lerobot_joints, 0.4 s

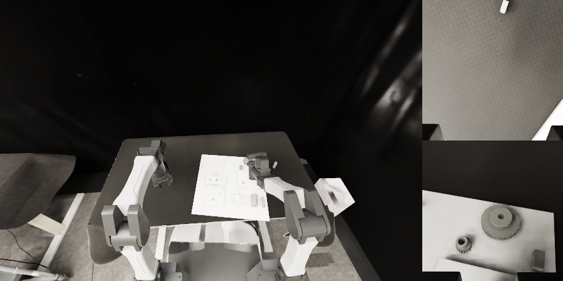R joints 6 107 61 8 1 0, 471 -203 38, 78 7 -62, 9 -100 0, 10. L joints -1 104 98 -73 -5 -26, 341 242 145, 18 8 -98, 43 -90 0, 32. Camera -58 20 865, 70 0 -72, -2 -100 -2
{"right_j1.pos": 5.9, "right_j2.pos": 106.7, "right_j3.pos": 60.5, "right_j4.pos": 7.9, "right_j5.pos": 0.5, "right_j6.pos": 0.2, "right_grip.pos": 13, "left_j1.pos": -1.0, "left_j2.pos": 104.1, "left_j3.pos": 97.5, "left_j4.pos": -72.9, "left_j5.pos": -5.2, "left_j6.pos": -25.7, "left_grip.pos": 43}

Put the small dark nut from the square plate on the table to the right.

{"right_j1.pos": 3.4, "right_j2.pos": 99.9, "right_j3.pos": 63.6, "right_j4.pos": 0.5, "right_j5.pos": -0.1, "right_j6.pos": 0.1, "right_grip.pos": 0, "left_j1.pos": -1.0, "left_j2.pos": 104.1, "left_j3.pos": 97.5, "left_j4.pos": -72.9, "left_j5.pos": -5.2, "left_j6.pos": -25.7, "left_grip.pos": 43}
